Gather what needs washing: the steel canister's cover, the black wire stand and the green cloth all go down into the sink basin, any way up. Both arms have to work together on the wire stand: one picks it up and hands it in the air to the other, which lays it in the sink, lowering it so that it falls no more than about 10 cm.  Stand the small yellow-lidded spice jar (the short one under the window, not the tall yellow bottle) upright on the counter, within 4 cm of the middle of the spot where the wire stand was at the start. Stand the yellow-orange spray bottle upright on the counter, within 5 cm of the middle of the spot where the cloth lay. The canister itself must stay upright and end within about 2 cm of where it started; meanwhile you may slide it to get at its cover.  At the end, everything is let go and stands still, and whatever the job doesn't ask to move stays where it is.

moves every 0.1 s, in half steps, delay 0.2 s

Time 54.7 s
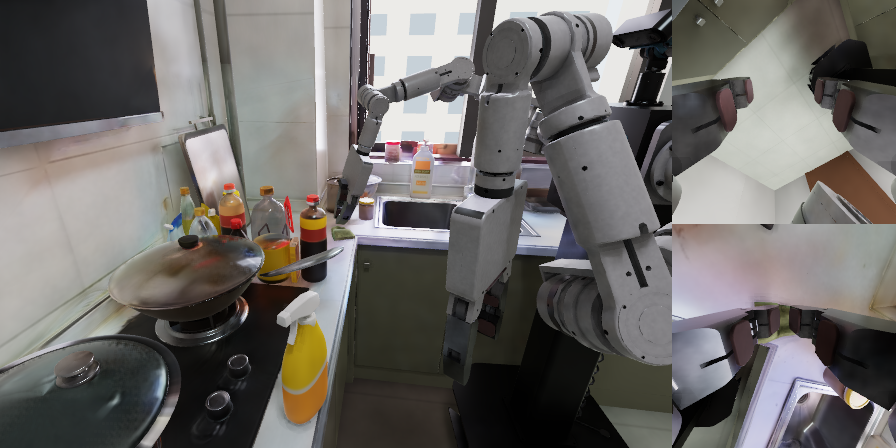C523 R504621550472594519482476595025e605492561 L559603359509599505571490569102e585561326

hold
hold
hold
hold
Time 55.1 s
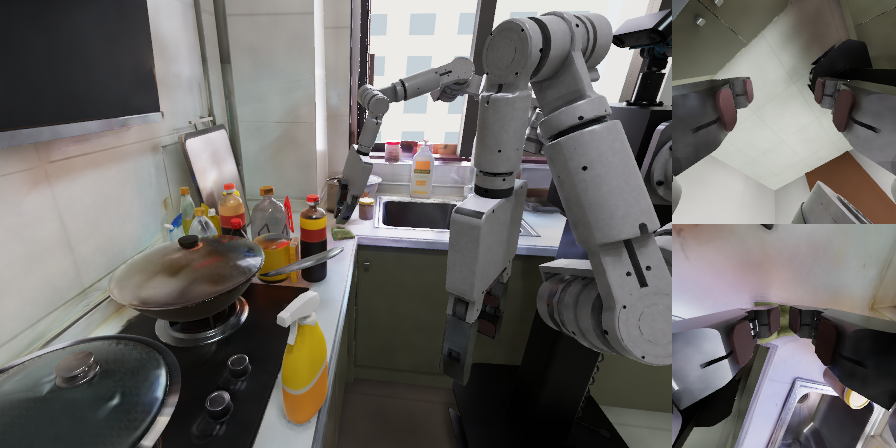C523 R504621550472594519482476595026e605492561 L559603359509599505571490569102e585561326

hold
hold
hold
hold
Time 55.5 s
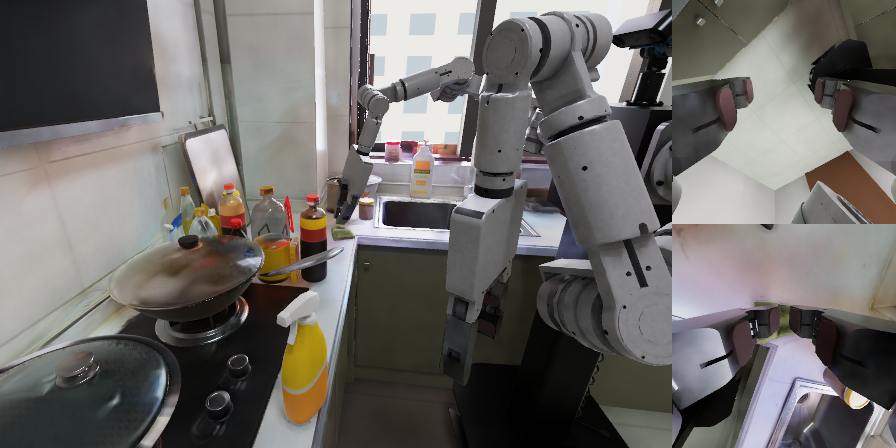C523 R504621550472594519482476595026e605492561 L559603359509599505571490569102e585561326

hold
hold
hold
hold
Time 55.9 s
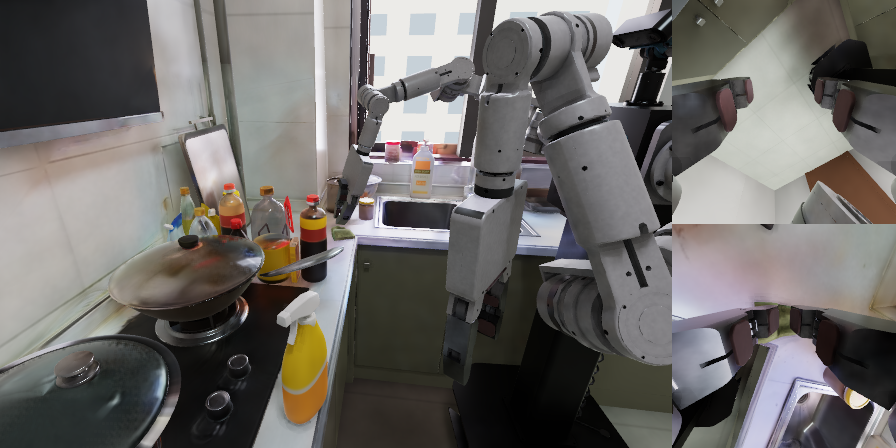C523 R504621550472594519482476595027e605492561 L559603359509599505571490569102e585561326

hold
hold
hold
hold
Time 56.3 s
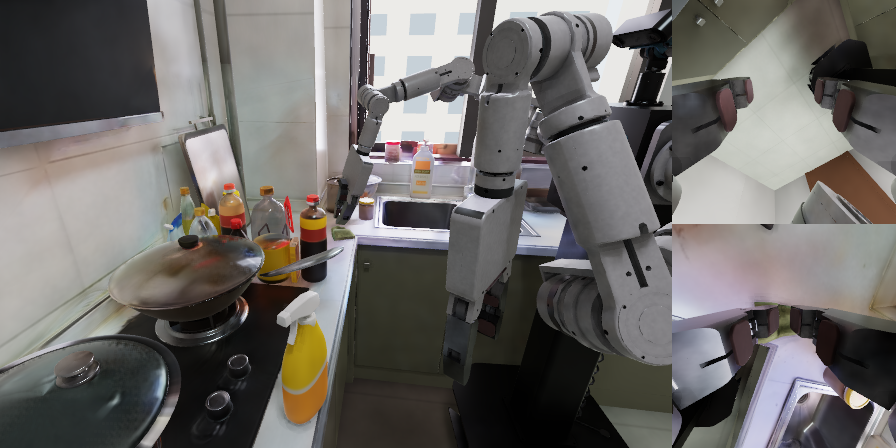C523 R504621550472594519482476595027e605492561 L559603359509599505571490569102e585561326

hold
hold
hold
hold
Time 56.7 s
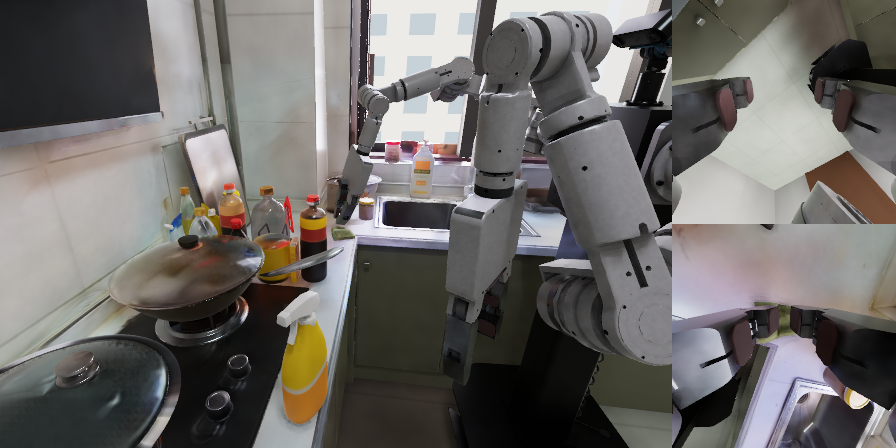C523 R504621550472594519482476595027e605492561 L559603359509599505571490569102e585561326

hold
hold
hold
hold
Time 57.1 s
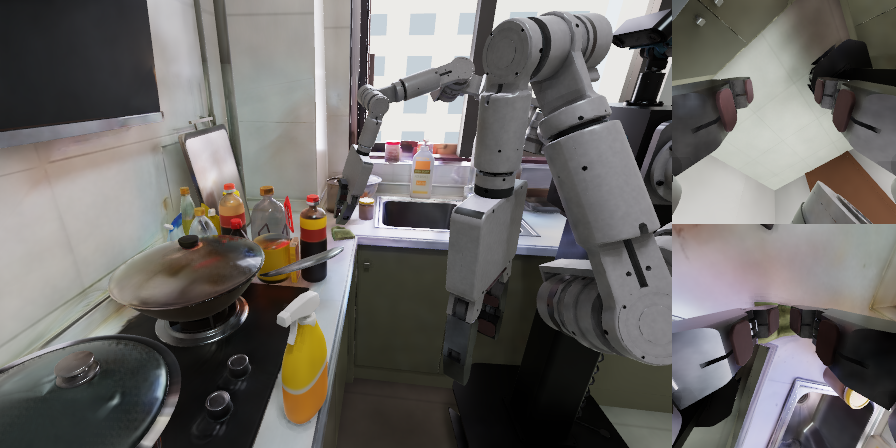C523 R504621550472594519482476595026e605492561 L559603359509599505571490569102e585561326

hold
hold
hold
hold
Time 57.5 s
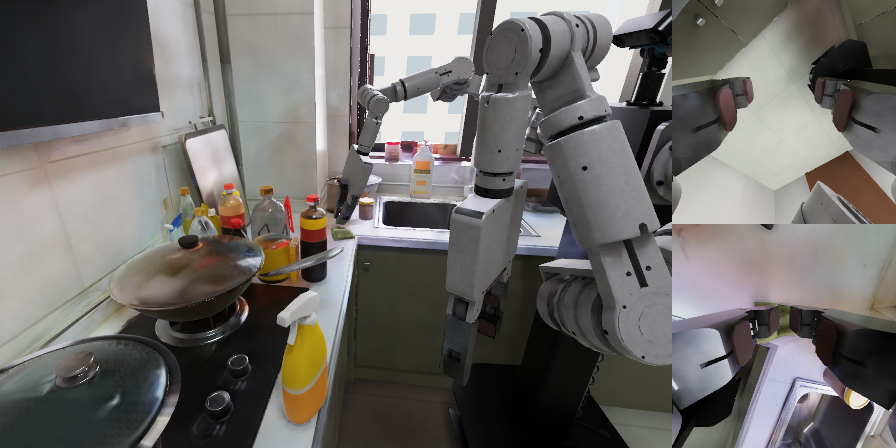C523 R504621550472594519482476595025e605492561 L559603359509599505571490569102e585561326

hold
R508506493500500498540
R515512487501500494540
R518516483501500494516
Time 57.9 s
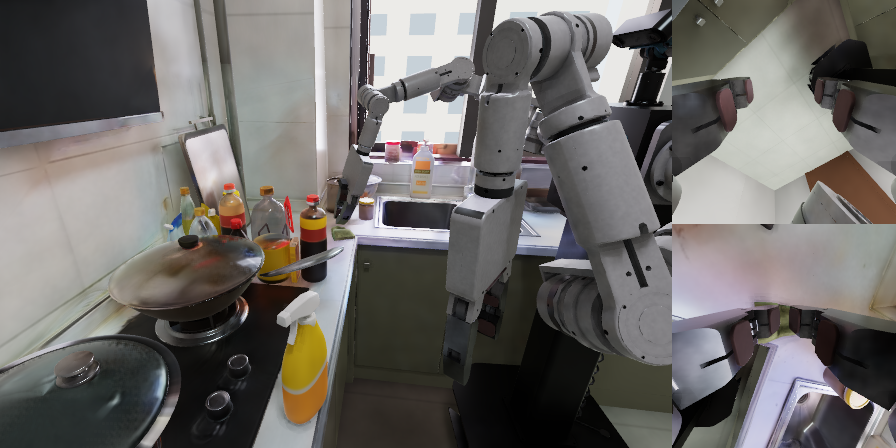C523 R505622549472594519482476595039e605492561 L559603359509599505571490569102e585561326

R516518483501500494500
R518518485503500495500
R513516486503500495500
R508520492
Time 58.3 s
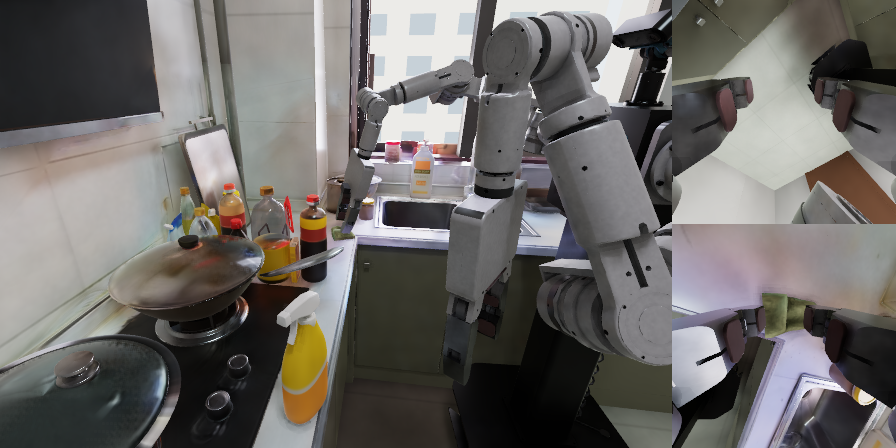C523 R508625546476595520481476595070e604495558 L559603359509599505571490569102e585561326

R502526498
R500528500
R500518500
R502512500
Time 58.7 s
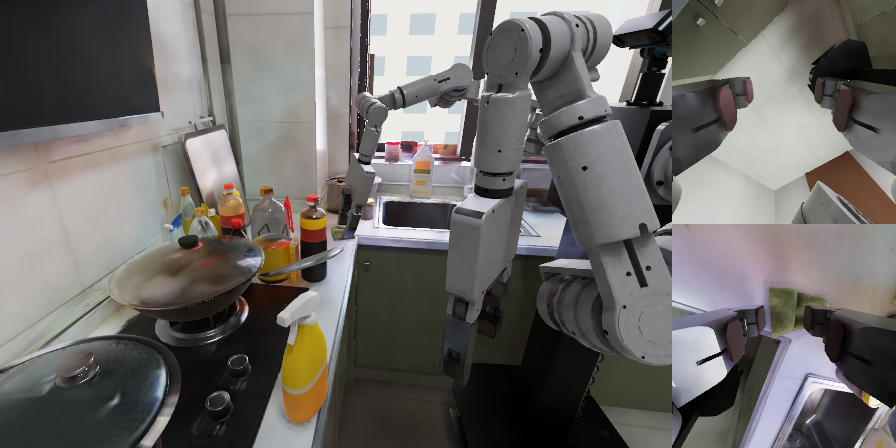C523 R510629544478595520480475595069e603497555 L559603359509599505571490569102e585561326

R500512500
R500512502500500500487
R499510506500500500487
R499506506500502500487
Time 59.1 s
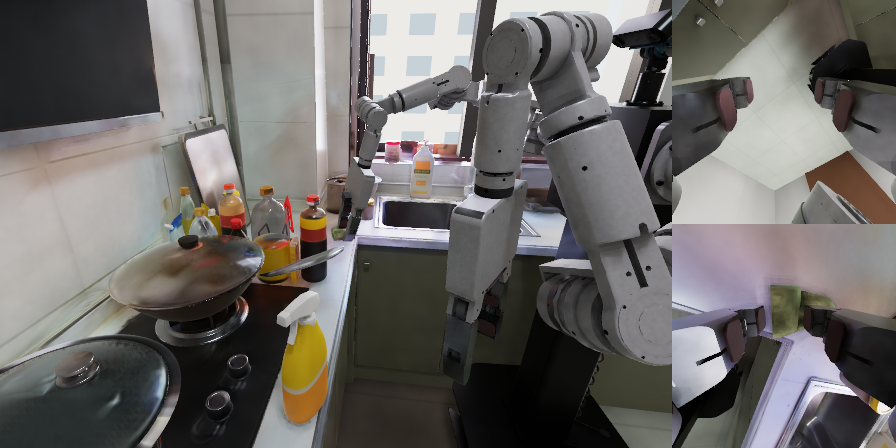C523 R510632544478595520480475595061e602499555 L559603359509599505571490569102e585561326

R499506506500500500486
R499502504
R499500504
R503498513500496498500
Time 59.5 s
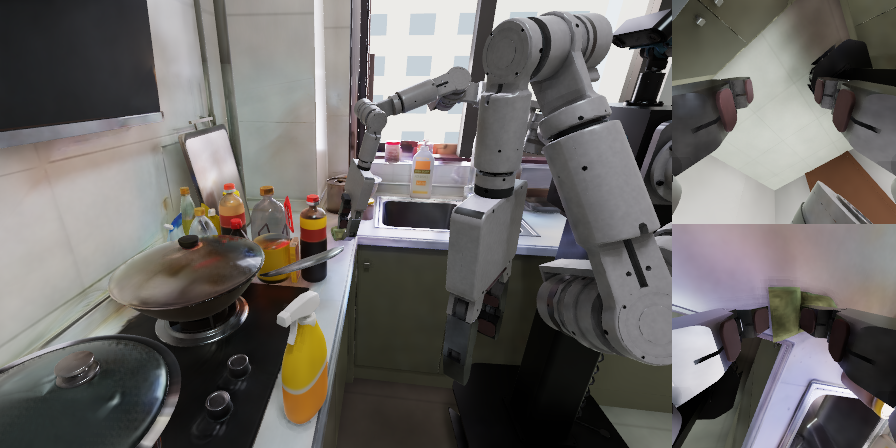C523 R509633545478595520480475595042e602500556 L559603359509599505571490569102e585561326

R510498521500492498495
R511498523500492498500
R512500519501488496506
R513500515501484496500
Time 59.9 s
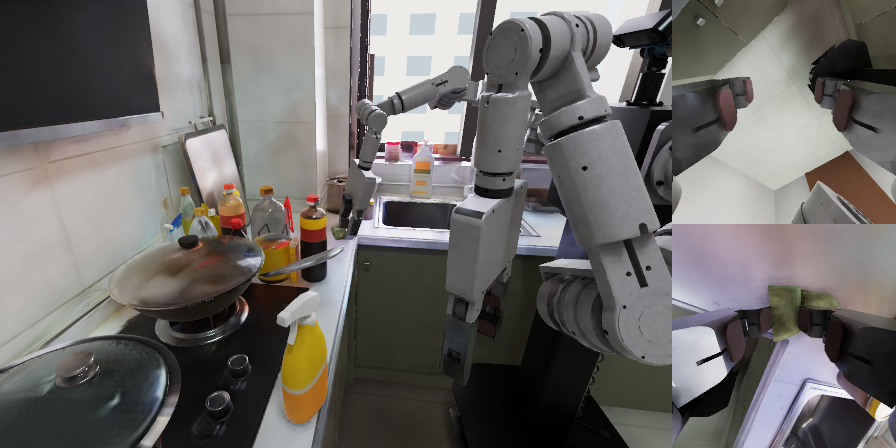C523 R511634548479596520476475594039e602498559 L559603359509599505571490569102e585561326

R512500513500486498500
R510500512500488498500
R510500510501488496500
R510500510500488498500
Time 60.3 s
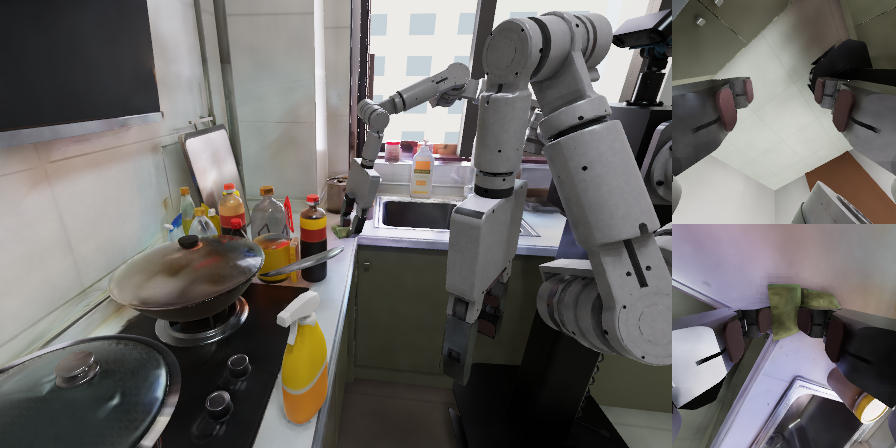C523 R513634551479596518465475590038e603496563 L559603359509599505571490569102e585561326

R508500508500490498500
R511500506502492498500
R510500502502492498500
R510500500500492498500
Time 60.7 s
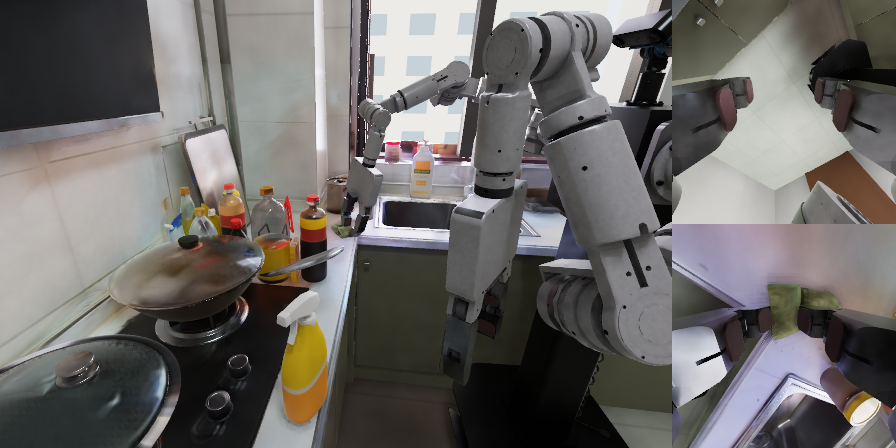C523 R515634553479596517458475587038e605494567 L559603359509599505571490569102e585561326

R508500500500494500500
R508500502500494500500
R508500502500494498500
R506500501
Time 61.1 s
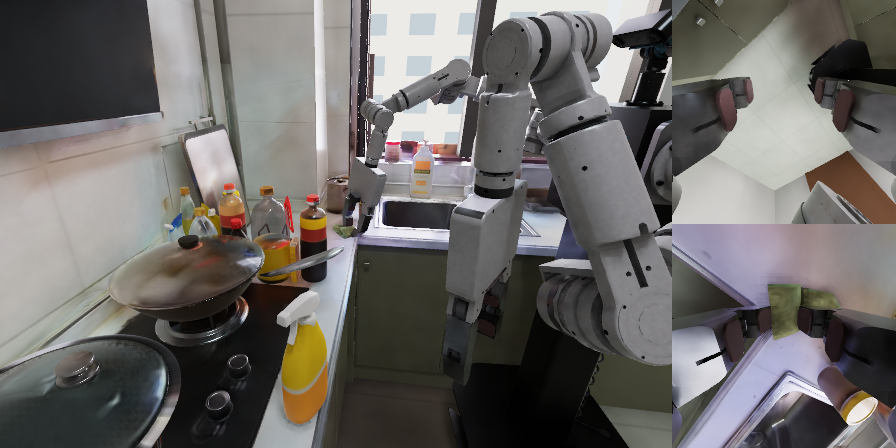C523 R517634553478596517453475584038e605493568 L559603359509599505571490569102e585561326

R504500499500496500500
R504500499500494500500
R506500501
R506500501500496498500
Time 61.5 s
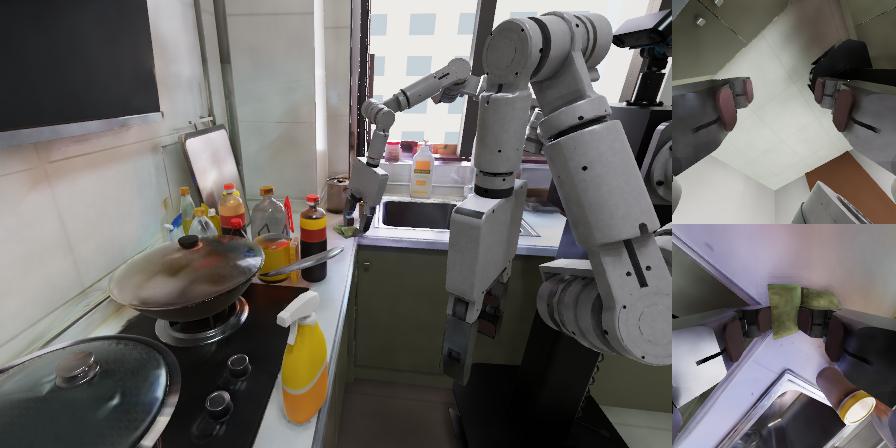C523 R518634553478596516450475583038e606492569 L559603359509599505571490569102e585561326

R506502501
R504500499500496500500
R504500501
R506500501500496498500
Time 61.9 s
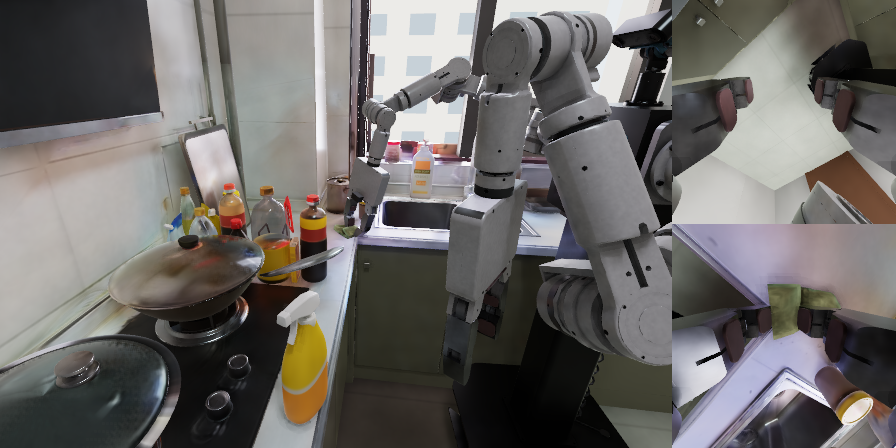C523 R519634553479596516447475581038e606492570 L559603359509599505571490569102e585561326

R506500501502496498500
R504500499500496500500
R504500499500496500500
R504500501
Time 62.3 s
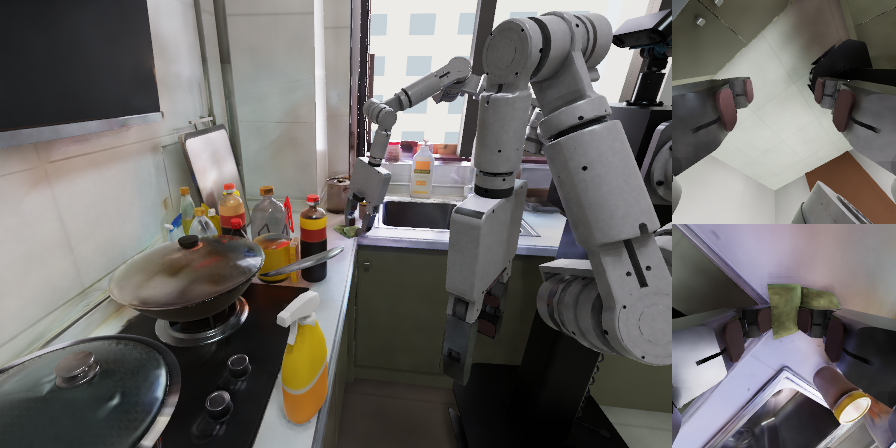C523 R520634553478596516444475579038e607491571 L559603359509599505571490569102e585561326

hold
hold
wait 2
R507502495503498497500
R512502490503498495500
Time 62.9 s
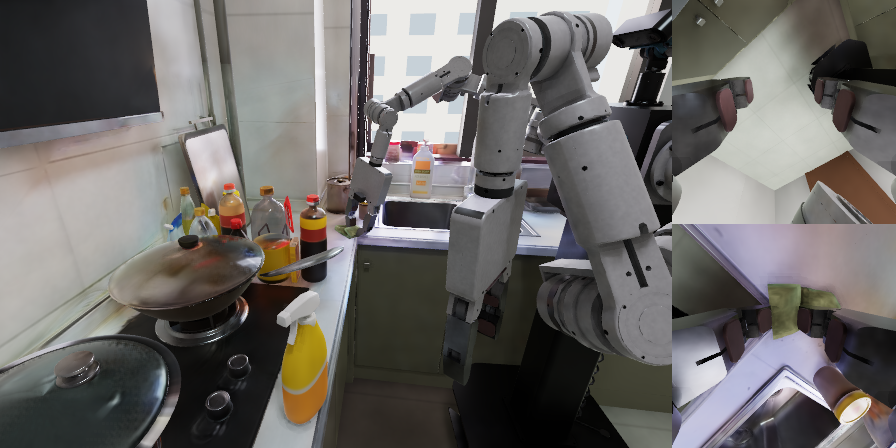C523 R520634553478596516444475579038e607491571 L559603359509599505571490569102e585561326

R513502486
R510502490503498497500
R508502490505498497500
R507502487504500499500
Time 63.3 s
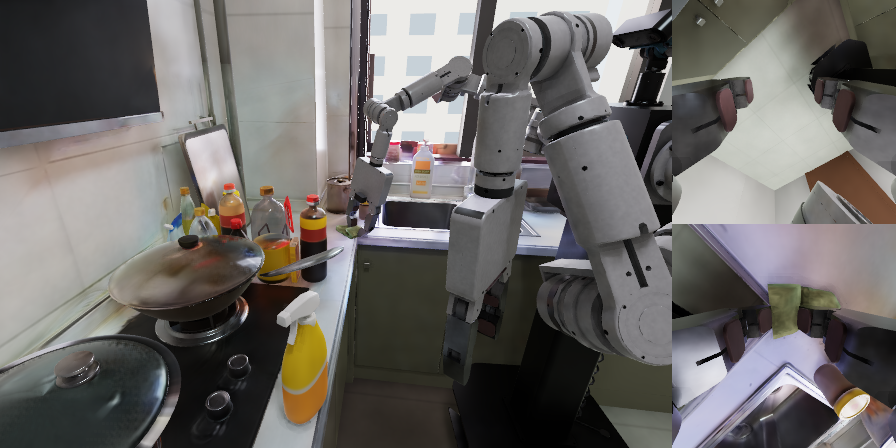C523 R522634553481597517442474578038e607491569 L559603359509599505571490569102e585561326

R506500489504500499500
R506500491506500499500
R506502491
R504502493
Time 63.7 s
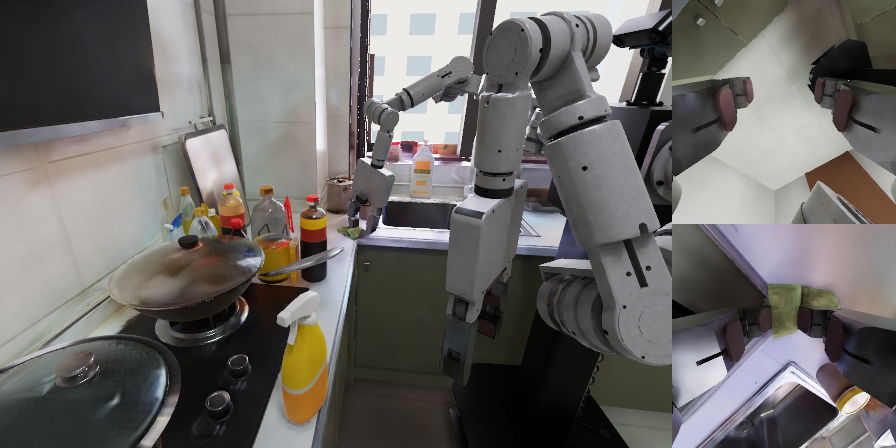C523 R523634550481596520442473577038e606491565 L559603359509599505571490569102e585561326

R503504497507500504524
R505504495512500509524
R506504493512498509508
R503504497511498506500
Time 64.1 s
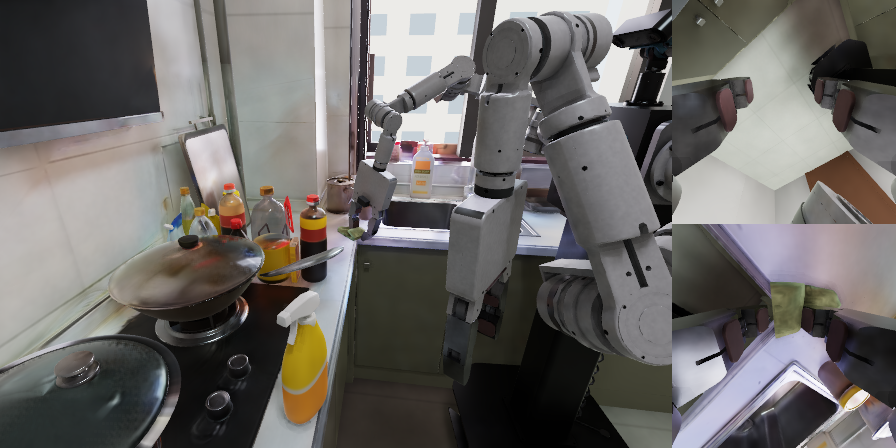C523 R524635549480595525443468576058e606491560 L559603359509599505571490569102e585561326

R502504498509500506500
R503504497509500506500
R503504497511500506500
R500504498510500508500
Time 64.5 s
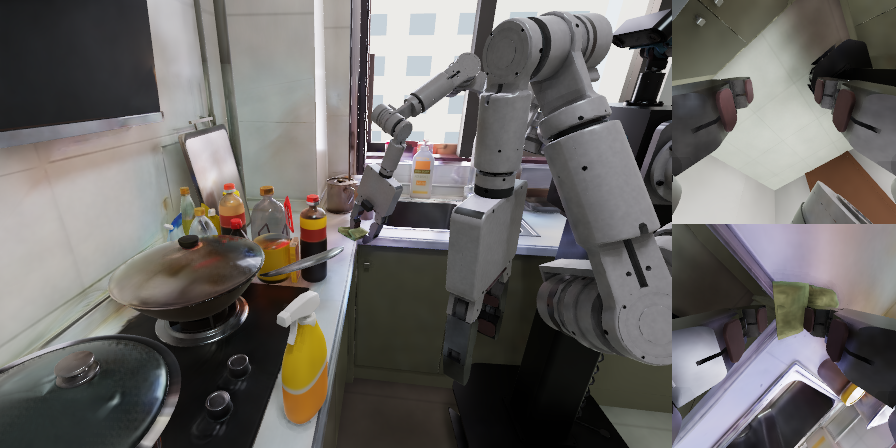C523 R525636548475591532445460573062e607489552 L559603359509599505571490569102e585561326

R500504498510498508500
R502504498511498506500
R502502498505500503494
R500500498502500500494
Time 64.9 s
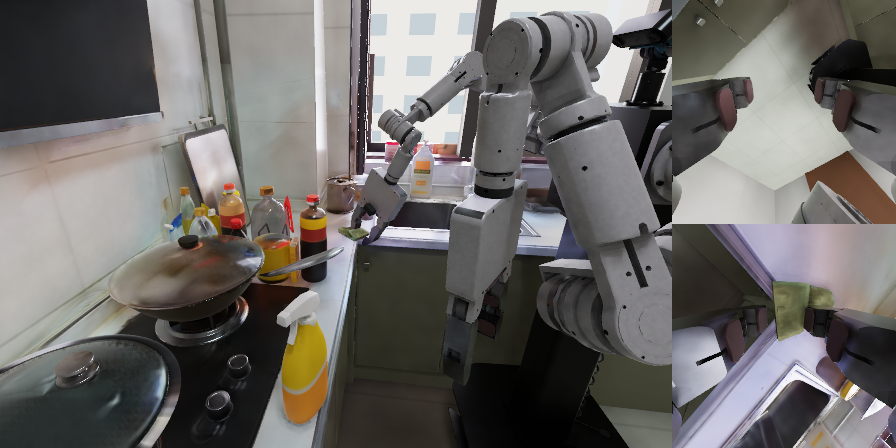C523 R525636548470587539447451569062e608489545 L559603359509599505571490569102e585561326

R498498502500500500494
R497498503500500500492
R497498503
R497498503e495504515
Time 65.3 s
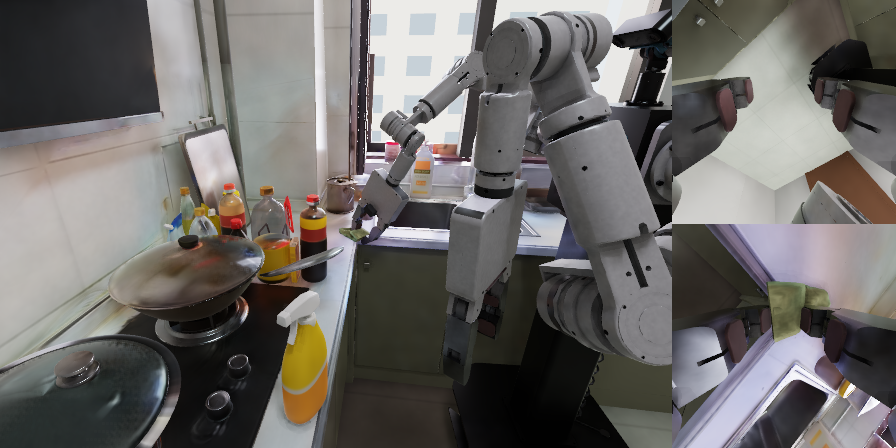C523 R525636547469586540448449568048e609489542 L559603359509599505571490569102e585561326

Re495504515
hold
hold
hold
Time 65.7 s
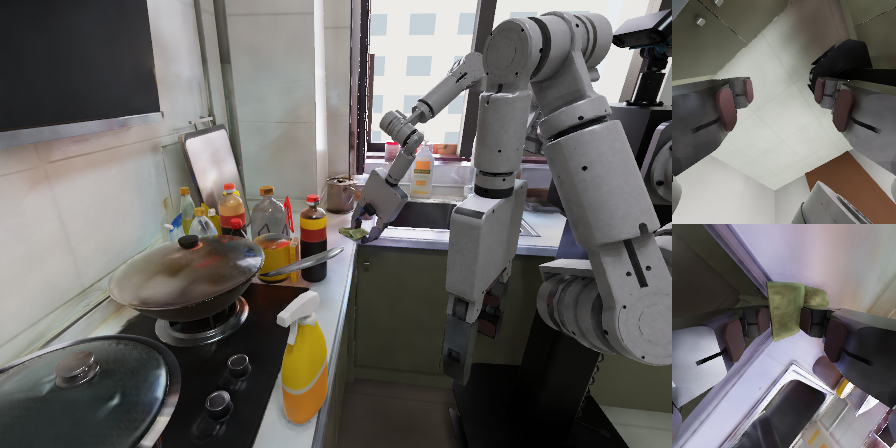C523 R525636548469586540447449568048e608490543 L559603359509599505571490569102e585561326

hold
R500502498503500503509
R500504498507500506509
R503504497507498506500
R503504497508500508500
R503504497508500508500
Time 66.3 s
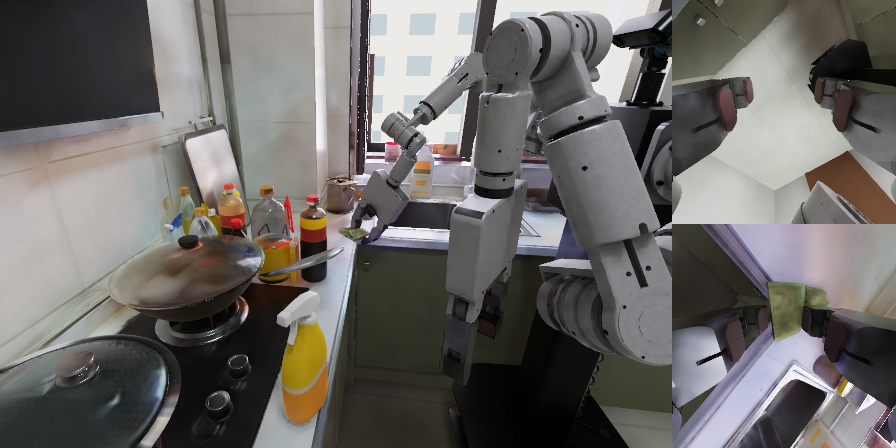C523 R525636548467584542449446567056e608490541 L559603359509599505571490569102e585561326

R501504496507498506500e498514479
R500502500507500506493e495514487
R500502498507500506494
R500498500505500503495
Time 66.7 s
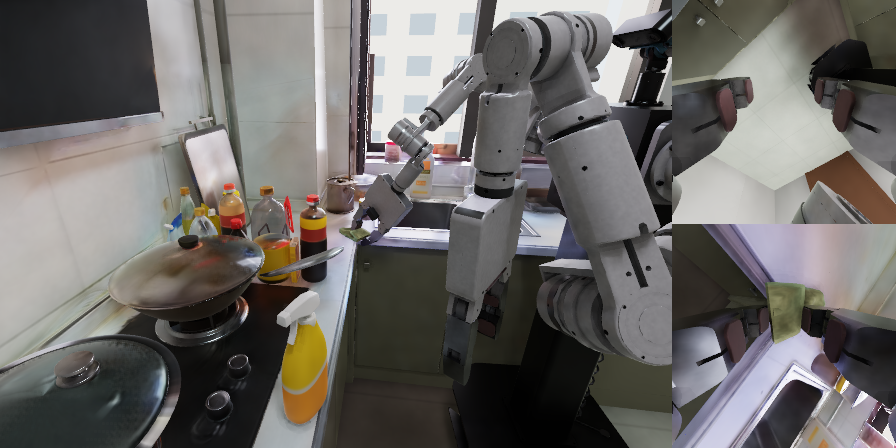C523 R525636548463580547452440564053e609492535 L559603359509599505571490569102e585561326

R500496500502500500493
R498498500500500500509e494504511
Re494504509
hold
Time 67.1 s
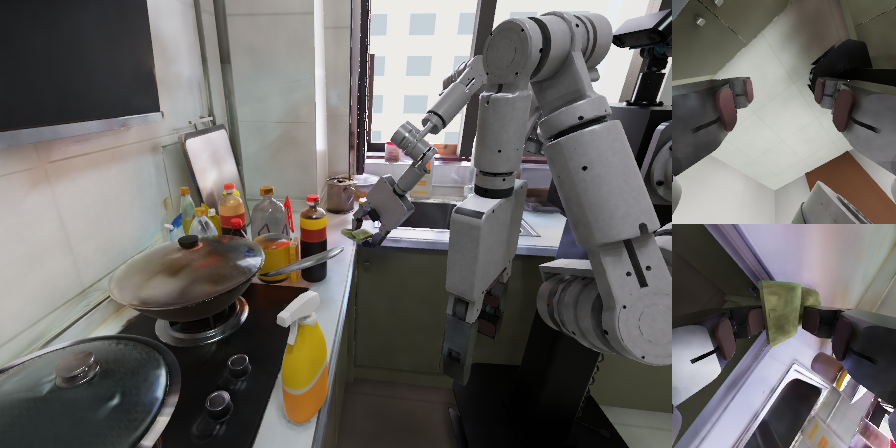C523 R525636548461578549452438562042e609493533 L559603359509599505571490569102e585561326

hold
hold
hold
hold
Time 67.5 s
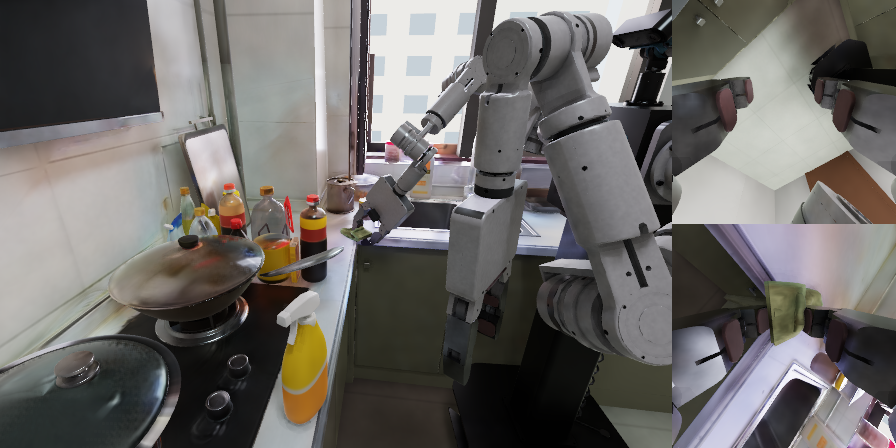C523 R525636547462578549452438562042e608493534 L559603359509599505571490569102e585561326

hold
hold
R500496502490500492500
R497492503477500485500
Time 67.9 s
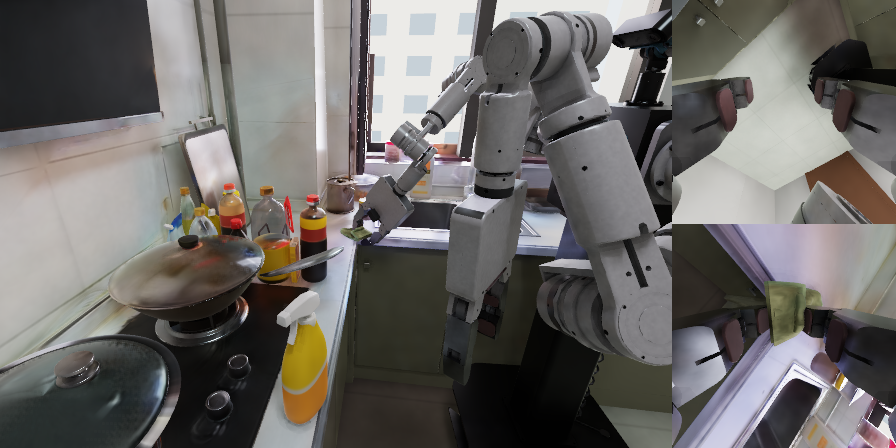C523 R525636547461578549452438562043e608493536 L559603359509599505571490569102e585561326

R494490511471504481496
R494488511472502480495
R489486512472502480507
R491488514472504480500
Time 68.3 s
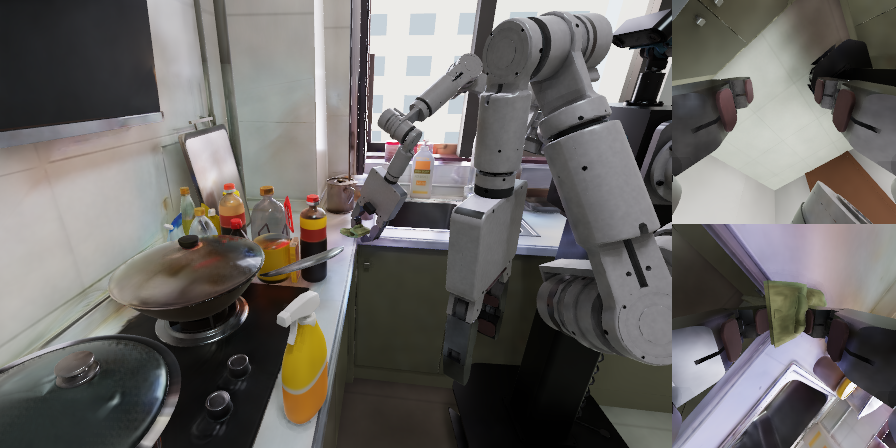C523 R524635548471589536445454570036e606491551 L559603359509599505571490569102e585561326

R491492514480504488500
R494498511491502496500
R494500507495500497500
R495498505
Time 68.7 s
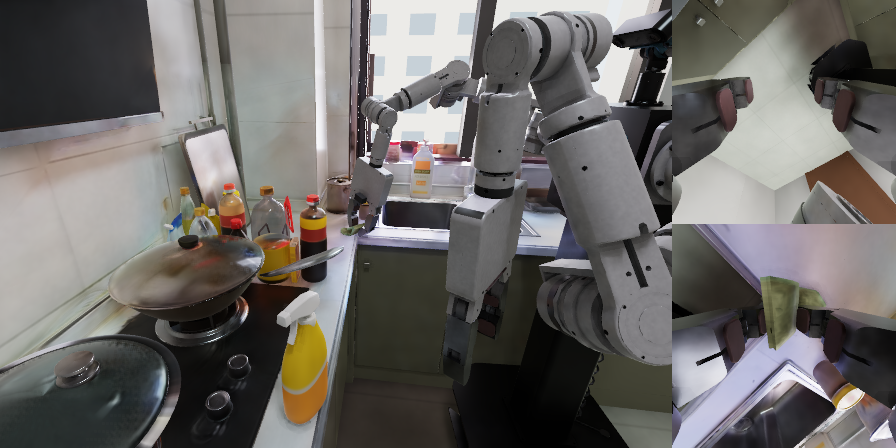C523 R522633552482596521443472577034e605494568 L559603359509599505571490569102e585561326

R497498505497500497500
R497498505497500497500
R497498505497500497500
R497500503497500497500
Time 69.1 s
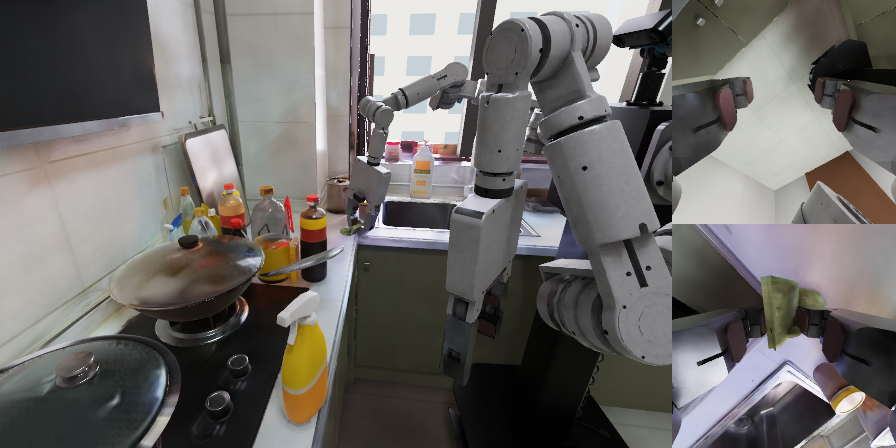C523 R522632552484597518441476577034e604496570 L559603359509599505571490569102e585561326

R497500503
R497500503497500497500
R497498503
R497498505497500497500
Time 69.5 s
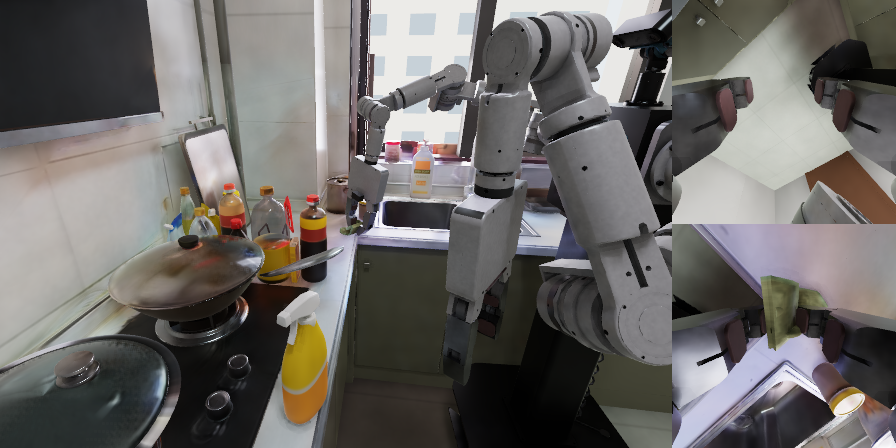C523 R521632553486598516441479578034e604497571 L559603359509599505571490569102e585561326

R497498503
R495500503
R497500503497500497500
R497500503
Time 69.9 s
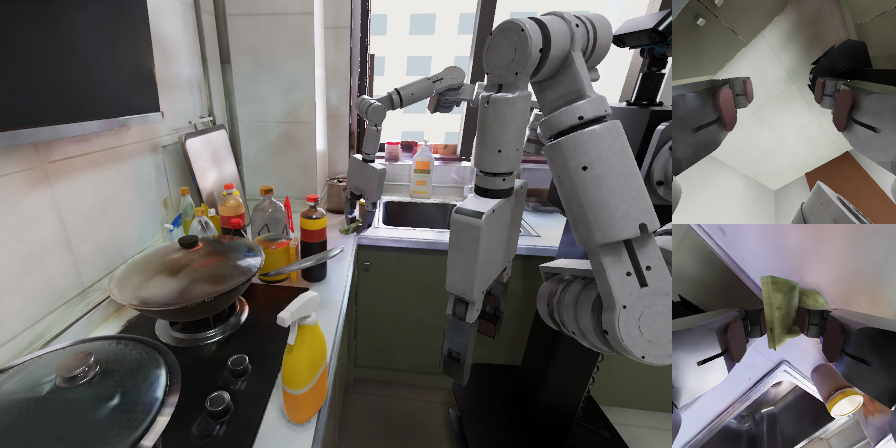C523 R520632554487598514441481578034e603498572 L559603359509599505571490569102e585561326

R497500503
hold
hold
hold
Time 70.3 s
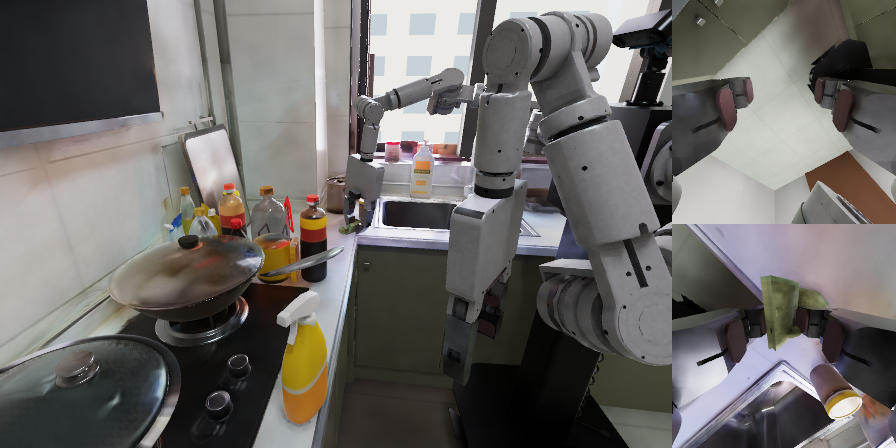C523 R520632554489599513441483579034e603499573 L559603359509599505571490569102e585561326

hold
R500502500498500500494
R500504500498500500494
R500504502500500500507
R500504500
R500506500500500500494
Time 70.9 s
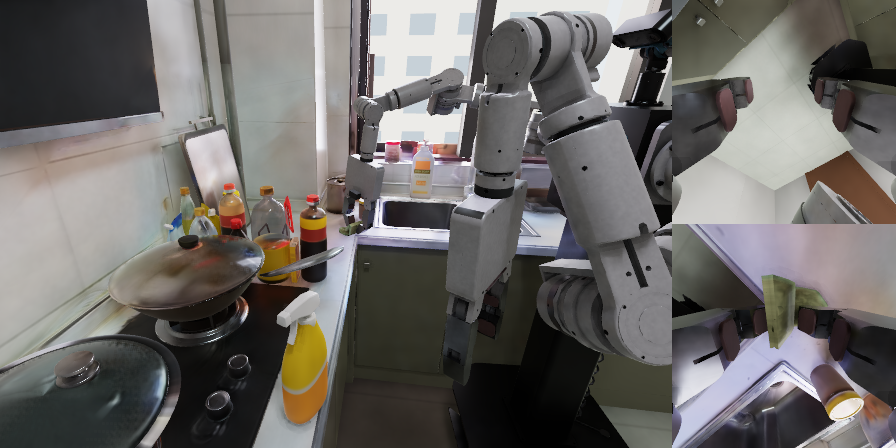C523 R520632554489599512441484579028e603500573 L559603359509599505571490569102e585561326

R500506500
R500506500
hold
hold
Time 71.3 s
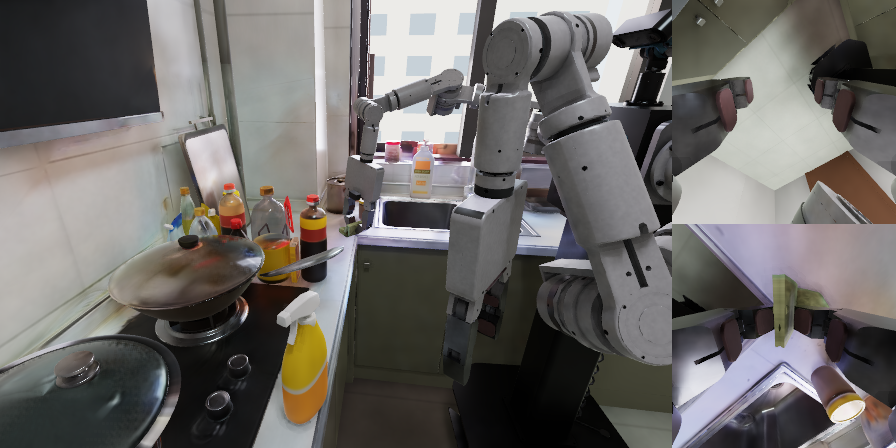C523 R520633554489599512440484579022e602500573 L559603359509599505571490569102e585561326

hold
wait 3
R498486502
R496472507
R491452533
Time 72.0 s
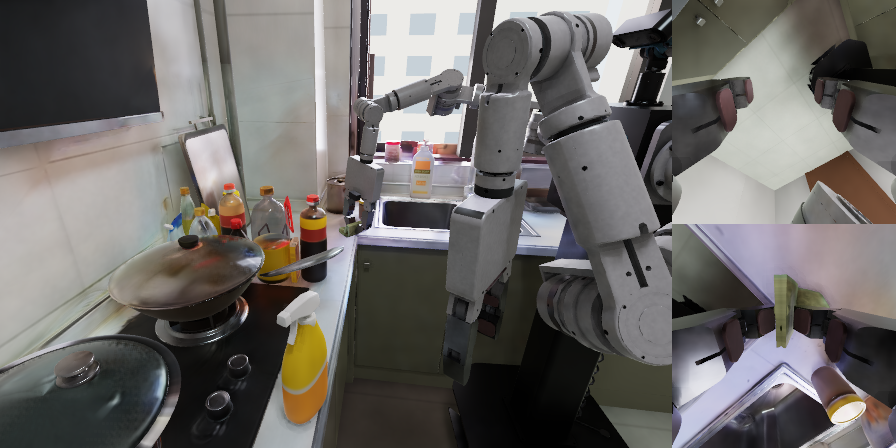C523 R520633554489599512440484579022e603500573 L559603359509599505571490569102e585561326

R486436556
R503426550496506501500
R524422532491508504500
R531422527489508504500
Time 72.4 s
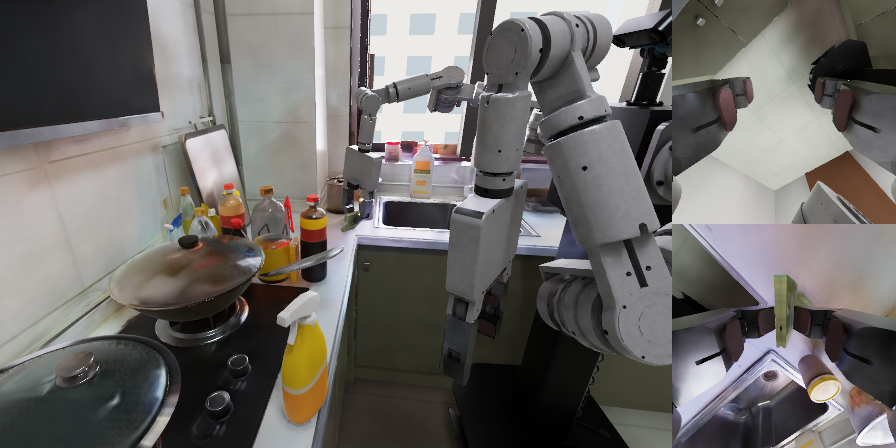C523 R519623562490599512441484579022e605496577 L559603359509599505571490569102e585561326

R532420530491510504500
R552432515493512503500
R569442503493514503500
R576446498494514501500
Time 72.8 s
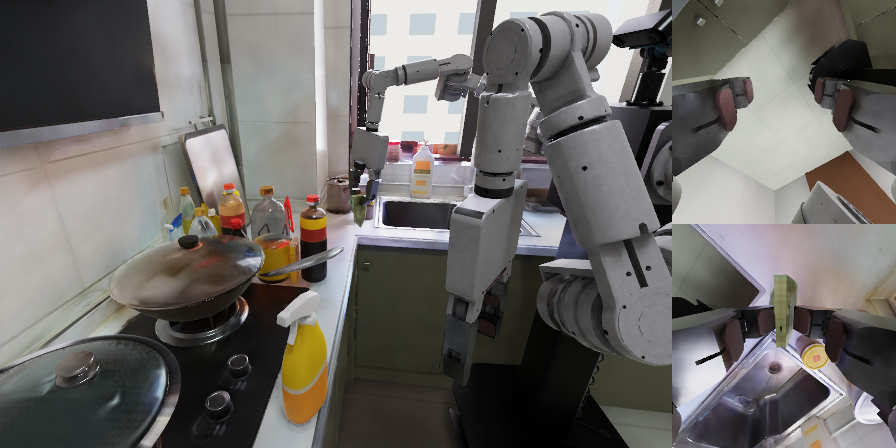C523 R526608567488599506446488584022e615486588 L559603359509599505571490569102e585561326

R578446501494514501500
R578446499494516501500
R578446501496516501500
R567448523496512501500
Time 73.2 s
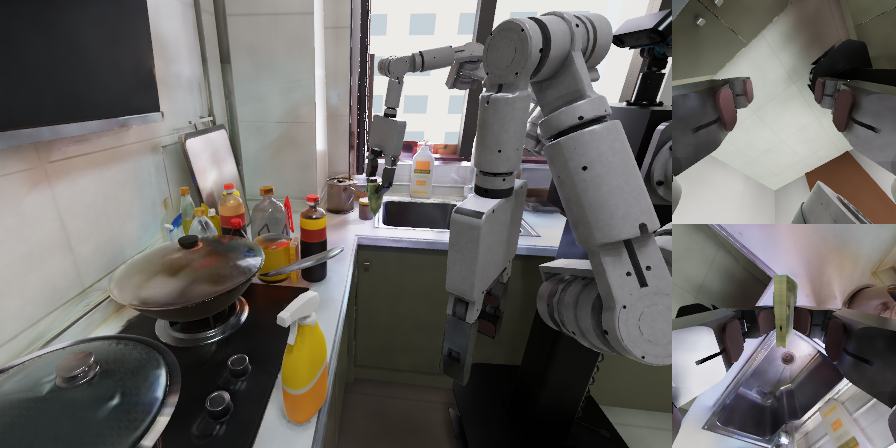C523 R543596566488599502456492590022e629476598 L559603359509599505571490569102e585561326

R560450544496512501500
R558450554496514499500
R556450553498512500500
R554452551498512500500
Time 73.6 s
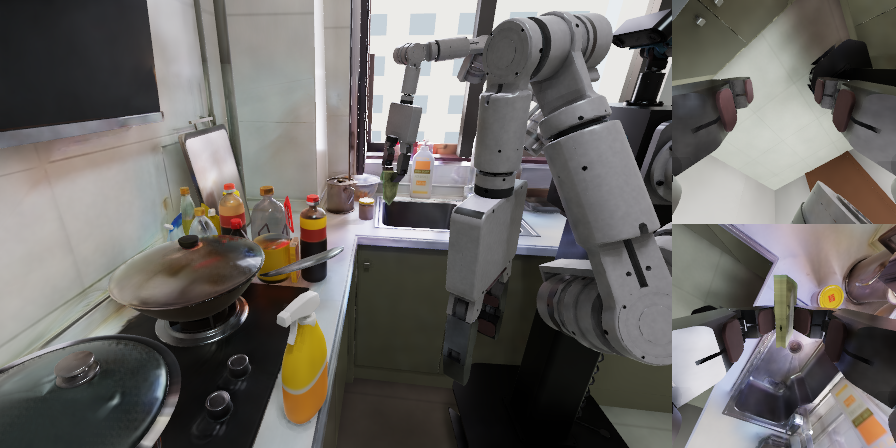C523 R557586572488599501465495594022e643470606 L559603359509599505571490569102e585561326

R556452551496512499500
R532470530498508502500
R507490508
hold
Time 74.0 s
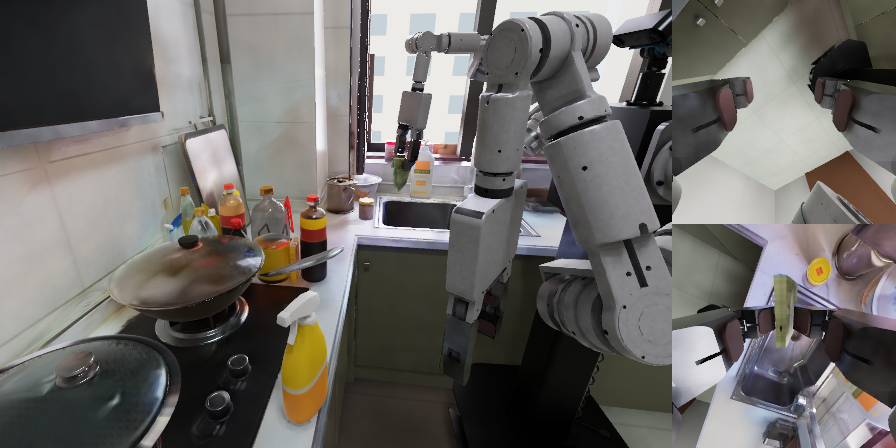C523 R569576582488599500473497596022e655468613 L559603359509599505571490569102e585561326

hold
hold
hold
hold
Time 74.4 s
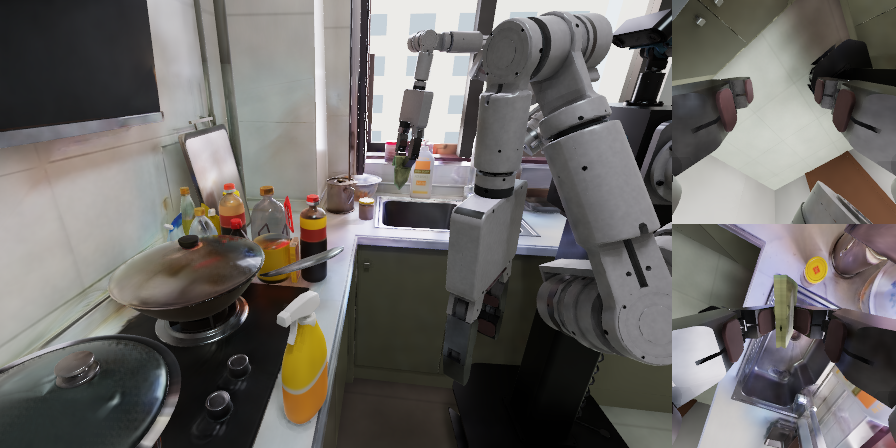C523 R569576583488599500474497597022e657468614 L559603359509599505571490569102e585561326

hold
R502522521502504498500e500508508
R509584570505518497500e501528531
R531662621509532496500e510552559
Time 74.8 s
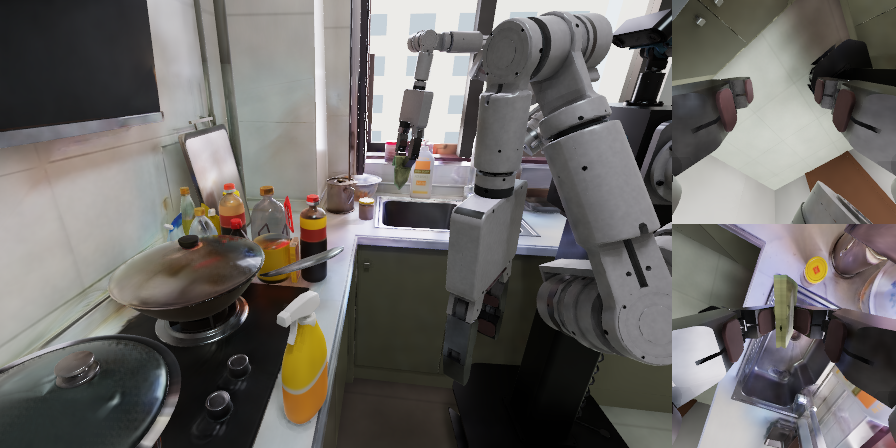C523 R569576584488599500474497597022e658469615 L559603359509599505571490569102e585561326

R570722648510538494500e518574578
R615756631506538493500e531590584
R653760587500534492500e541596583
R675738526492528492500e550594572
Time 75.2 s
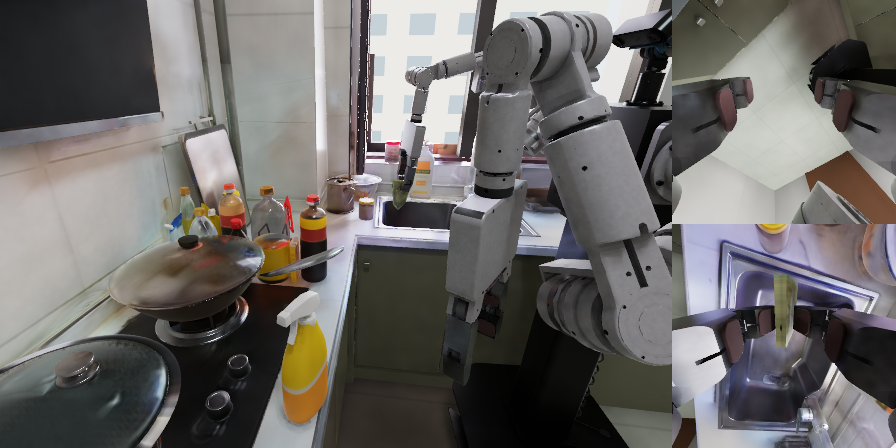C523 R578613609491599509498491600022e660480626 L559603359509599505571490569102e585561326

R673696474485524495500e555582557
R647638446482518496500e551564540
R594576453486510497500e534538524
R538528477494504499500e512516509
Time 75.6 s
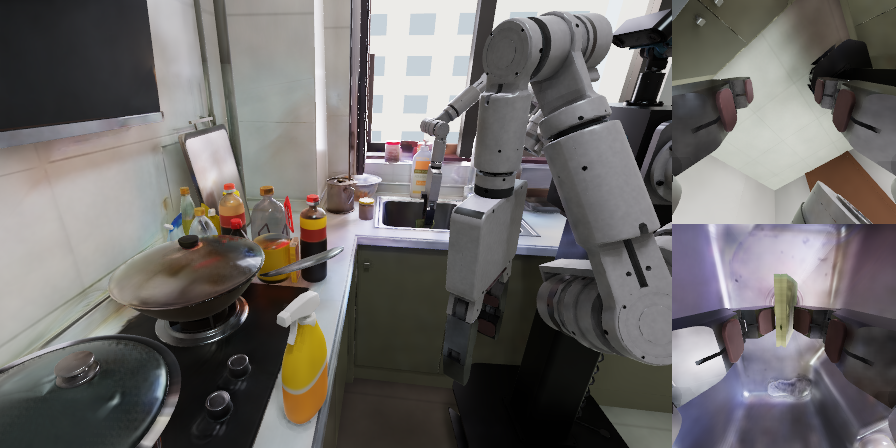C523 R611659613496600504518497598022e669497639 L559603359509599505571490569102e585561326

R507506495
hold
hold
hold
